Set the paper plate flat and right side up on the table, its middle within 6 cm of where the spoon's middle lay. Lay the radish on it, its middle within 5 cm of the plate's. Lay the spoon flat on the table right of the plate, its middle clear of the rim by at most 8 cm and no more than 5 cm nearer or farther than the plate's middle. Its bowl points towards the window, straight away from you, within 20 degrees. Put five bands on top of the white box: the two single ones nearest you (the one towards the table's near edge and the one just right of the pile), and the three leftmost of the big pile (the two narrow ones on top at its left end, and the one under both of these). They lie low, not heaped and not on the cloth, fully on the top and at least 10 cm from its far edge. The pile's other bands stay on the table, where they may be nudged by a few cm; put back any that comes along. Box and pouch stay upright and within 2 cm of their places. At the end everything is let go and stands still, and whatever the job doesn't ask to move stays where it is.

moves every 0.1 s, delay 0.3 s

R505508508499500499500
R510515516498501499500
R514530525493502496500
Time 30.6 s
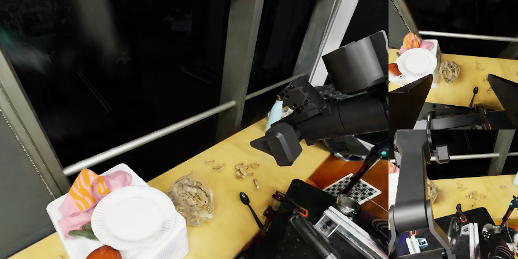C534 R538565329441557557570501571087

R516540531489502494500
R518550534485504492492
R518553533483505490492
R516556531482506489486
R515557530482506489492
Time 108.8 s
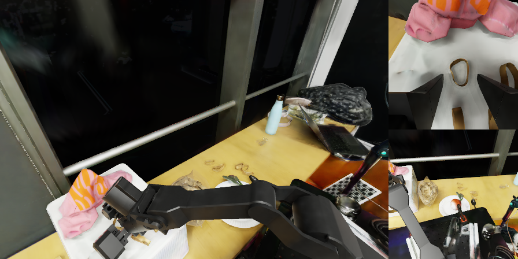C534 R453637318439572535552502586053

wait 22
R506488498
R510477494
R512466493
R511460493
R509453495
R507447497
R505456498
R503469499
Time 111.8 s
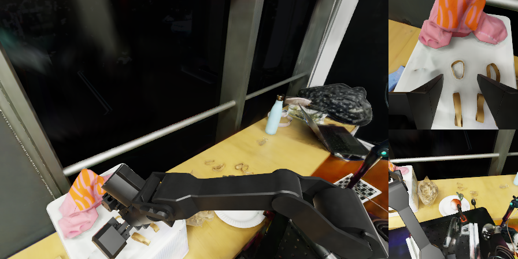C534 R457622316440572535552502586053

R501487499
R500496499
hold
hold
hold
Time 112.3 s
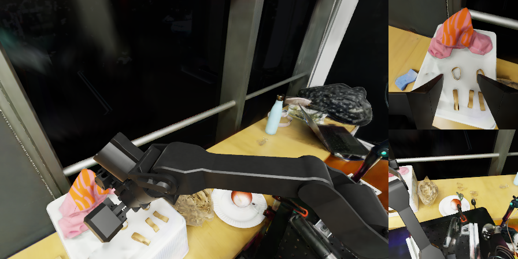C534 R458606315439572535552502586053

hold
hold
hold
hold
hold
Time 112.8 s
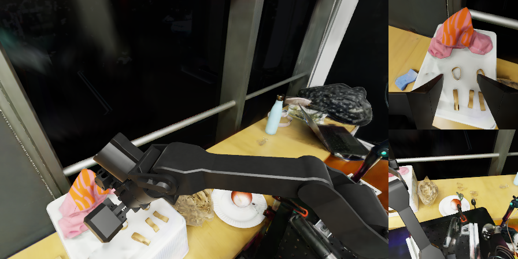C534 R458606315439572535552502586053

hold
hold
hold
hold
hold
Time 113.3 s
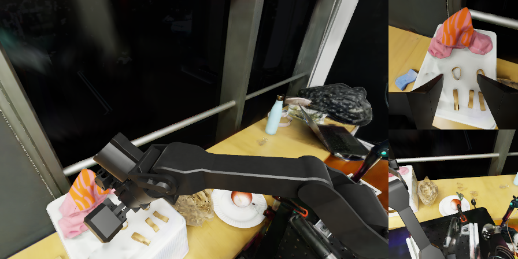C534 R458606315439572535552502586053

hold
hold
hold
hold
hold
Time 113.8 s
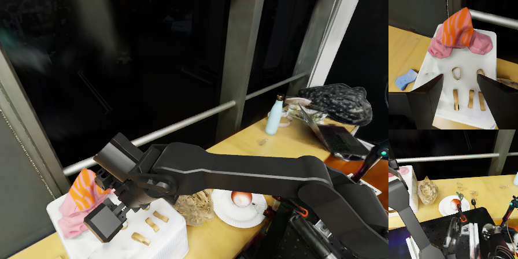C534 R458606315439572535552502586053

done
